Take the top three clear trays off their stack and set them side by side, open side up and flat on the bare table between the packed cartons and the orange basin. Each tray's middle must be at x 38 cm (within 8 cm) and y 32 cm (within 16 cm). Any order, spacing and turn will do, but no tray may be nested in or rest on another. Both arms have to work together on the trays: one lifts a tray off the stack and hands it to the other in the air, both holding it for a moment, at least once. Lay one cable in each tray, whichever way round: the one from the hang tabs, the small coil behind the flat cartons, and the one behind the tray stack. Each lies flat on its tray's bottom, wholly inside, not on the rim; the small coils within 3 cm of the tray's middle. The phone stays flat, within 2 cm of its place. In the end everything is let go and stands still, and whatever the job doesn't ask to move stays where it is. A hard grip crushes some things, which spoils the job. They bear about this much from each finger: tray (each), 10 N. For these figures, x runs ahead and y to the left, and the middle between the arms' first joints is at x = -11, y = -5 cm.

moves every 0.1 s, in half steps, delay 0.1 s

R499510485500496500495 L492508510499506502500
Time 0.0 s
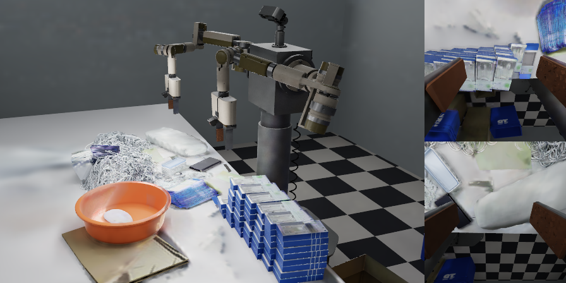C520 R447655797499600501464499593084 L508634614503600500467501594084

R493516472500492500495 L482514519499514504500
R492536442500484500495 L465530538500528506500
R490552417500478500495 L448544555498540510500
R491562401500474500495 L442552566498546512500
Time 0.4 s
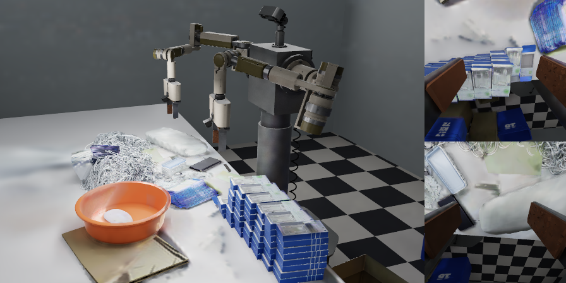C520 R446662785499600500454499589077 L500640621497600499485500599084

R492566395500472500495 L440556572500548511500
R492568395501472498500 L440556572502550511500
R490568394501472498500 L438556571502550511500
R490566392500472500500 L444560571502548511500
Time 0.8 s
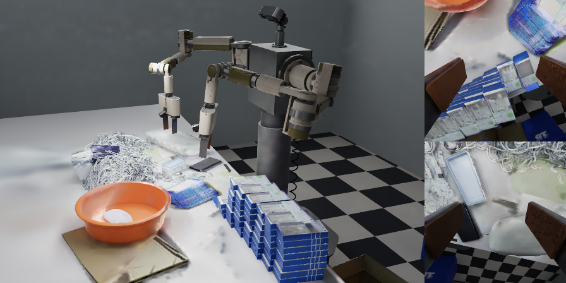C520 R444676762500600500436500577073 L487652636488599503523500597084

R492566393500472500500 L448562573505546510500
R493566404501474498500 L461570573505544508500
R496566413501476498500 L471578573504542508500
R501562449500484500500 L480578567504540508500
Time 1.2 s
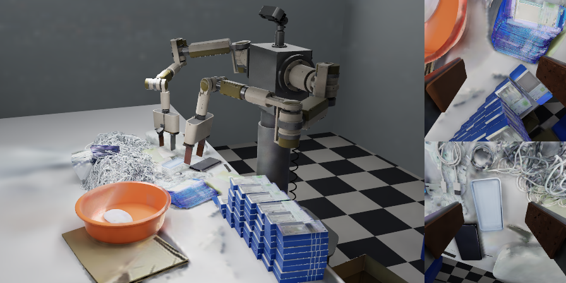C520 R443690742501600499422501563073 L477666651482598511554500584084

R507558481502492501500 L483574564506538507500
R506540502 L490554545505526504500
R504524508 L496534528503514503500
R497510508 L498516512500508500500
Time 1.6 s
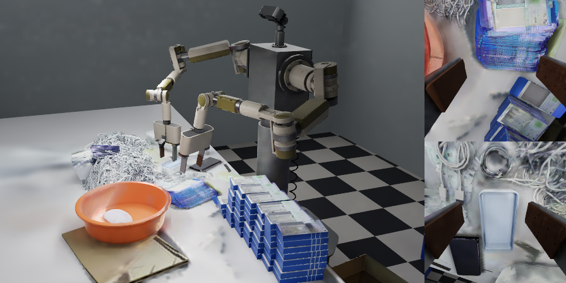C520 R445699739501600500420501560073 L475678661481597518569500572084

R496504505 L499504502
R495500502
R493498502
R492498504
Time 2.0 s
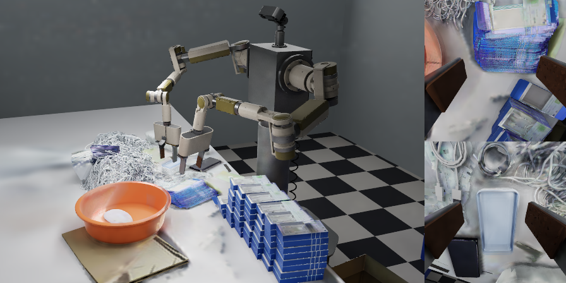C520 R445700740501600500420501560073 L475679662482597518570500571084

R494498504
R497500503
R497500501
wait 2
R499506502
R501512503500498500500
R502520507
R501528509500496500500
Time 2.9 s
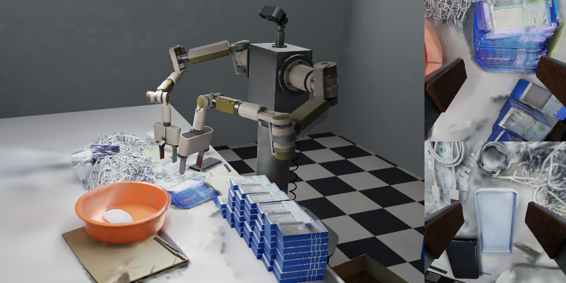C520 R445702740500600500420500559073 L475679662482597518570500571084

R503526510
R505522508
R504514506
R503508503
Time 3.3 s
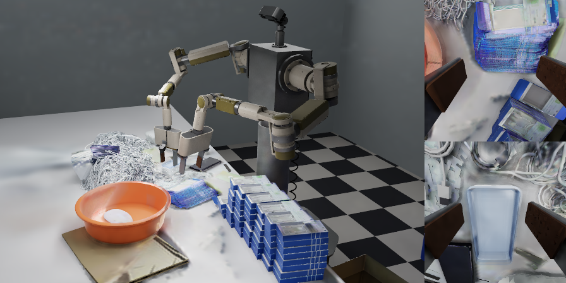C520 R445706742500600500419500558073 L475679662482597518570500571084

R501504503
hold
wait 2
R503500497500500500495
R507498494500500500495
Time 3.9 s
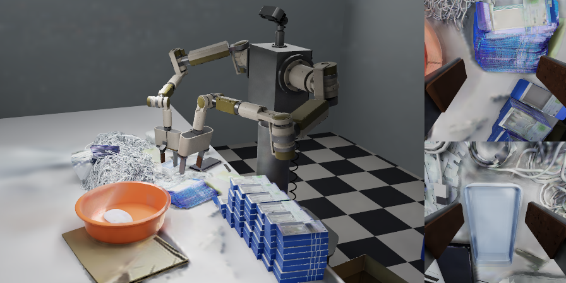C520 R445707742500600500419500558070 L475679662482597518570500571084

R503498497500500500495
R500500500500500500495
R500500500500500500495
hold
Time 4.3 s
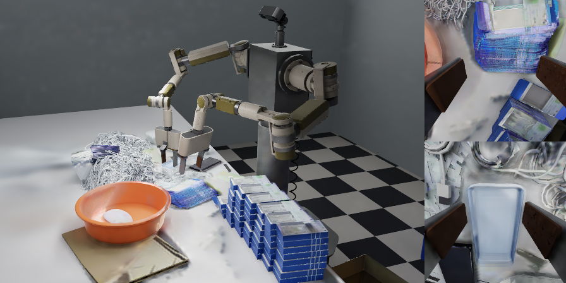C520 R446707742500600500419500558064 L475679662482597518570500571084

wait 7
R500498500
R501494498
R501492498
R501492498
R499494502
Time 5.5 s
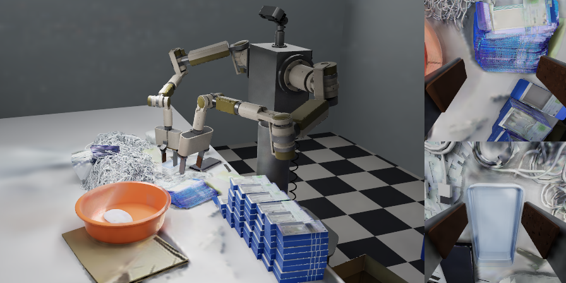C520 R446706742500600500419500558063 L475679662482597518570500571084

R499494504
R498496506
R498496506
R499492504
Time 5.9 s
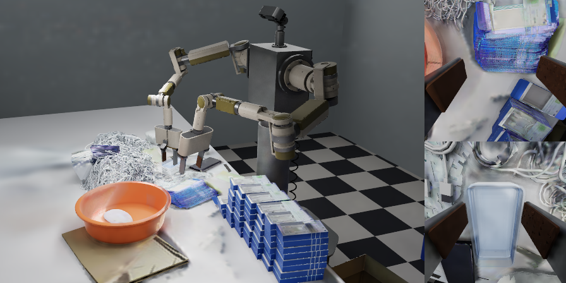C520 R446705742500600500419500558063 L475679662482597518570500571084

R500490500
R503488492
R507488488
R509478486
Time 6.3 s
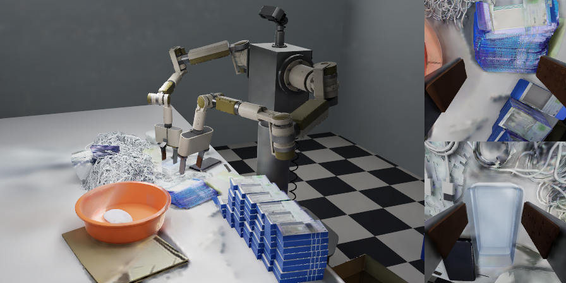C520 R446703742500600500419500558063 L475679662482597518570500571084

R508470490
R505464493
R504464495
R501478498
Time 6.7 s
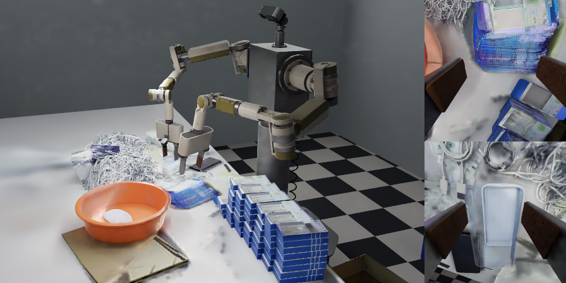C520 R448696740500600500419500558063 L475679662482597518570500571084

R500494500
hold
hold
R500494489500510500500 L499500504500500500495
R501490481500520500500 L497500509500500500495
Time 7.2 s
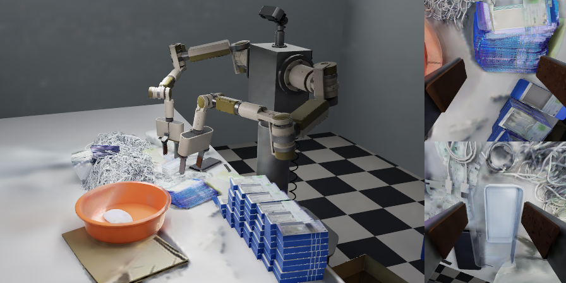C520 R448695739500600500420500560063 L475679662482597518571500571082

R505480463500538500500 L493502519502500501495
R506474449500556500500 L489502524500500500495
R509476435499564502500 L488502527500500500495
R508480431499568502500 L486502531
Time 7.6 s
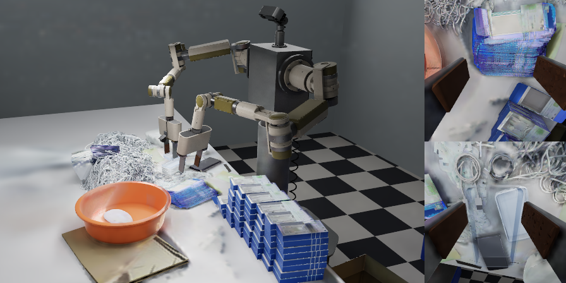C520 R449691730500600500450500586063 L473679666482597518571500571076

R510486431498568499500 L486504531
R510488431500568500500 L488504532
R510490431500570500500 L488502532
R511490429500570500500 L486502531
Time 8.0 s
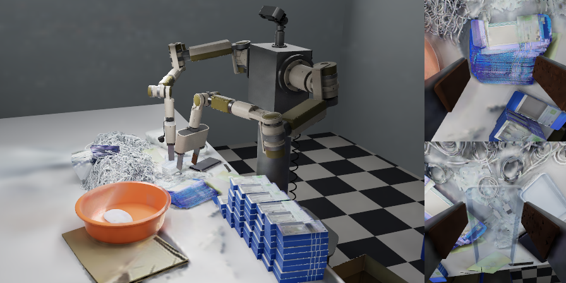C520 R451688716500600500502500600063 L470679673482597519571500571075

R510490431500568500500 L486502531
R510488431500568500500 L488502532
R509490435500564500500 L489504530
R510490438500560500500 L489504530
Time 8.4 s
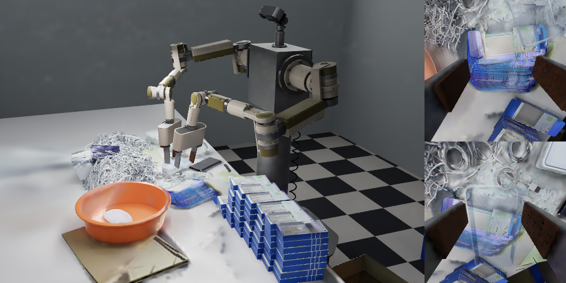C520 R452686702501600500552500586063 L467680679482597519571500571075

R508494456500544500500 L492502521
R506496472500526500500 L495500513
R502498488500512500500 L496500505
R502498494
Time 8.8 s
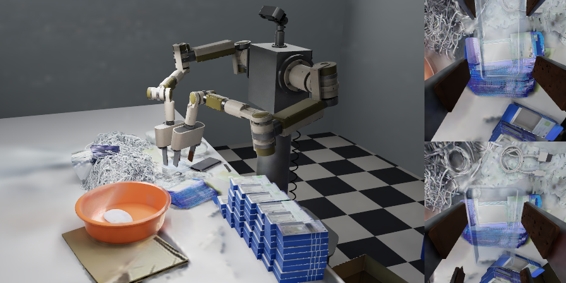C520 R453685695501600500570499571063 L466680682482597519571500571075

hold
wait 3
L499504502
L496506505
L493512508
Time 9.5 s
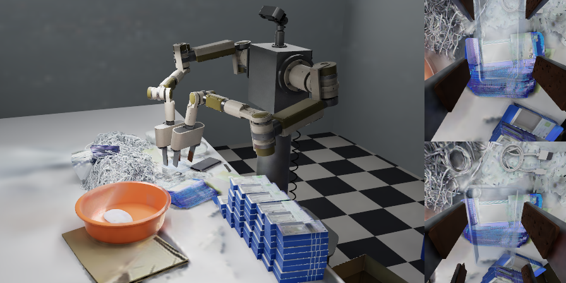C520 R453685695501600500570499571063 L465681682482597519571500571075

L492518510
L492522510
L495522507
L499516504
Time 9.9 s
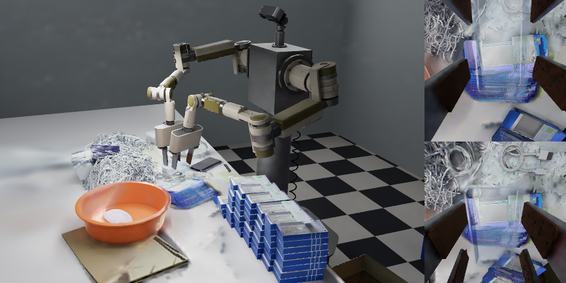C520 R453685695501600500570499571063 L464685684482597518570500571075

L499510502
L499504502
hold
hold
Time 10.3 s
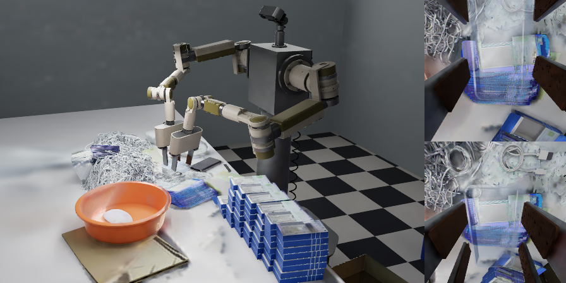C520 R453685695501600500570499571063 L464686684482597518570499571075

hold
L500500500500500500495
L500500500500500500495
L500500500500500500495
L500500500500500500495
L500500500500500500495
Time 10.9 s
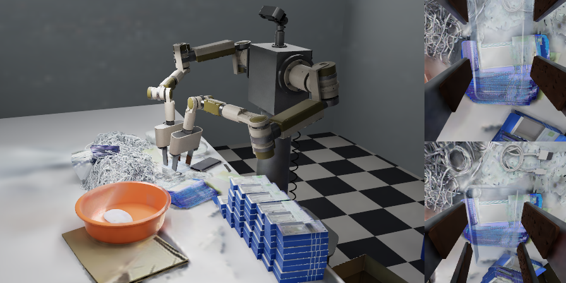C520 R453685695501600500570499571063 L464686684482597518570499571068

L500500500500500500495
L500500500500500500495
L500500500500500500495
hold
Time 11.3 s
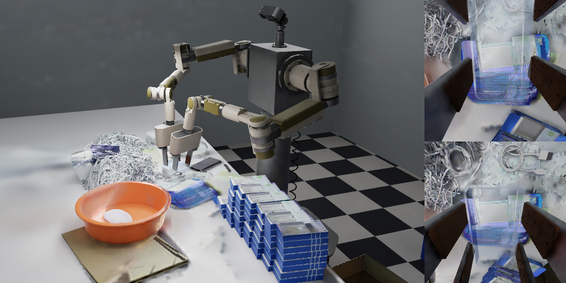C520 R453685695501600500570499571063 L464686684482597518570500571063

hold
hold
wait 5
R499500502500500500515
R500500500500500500515
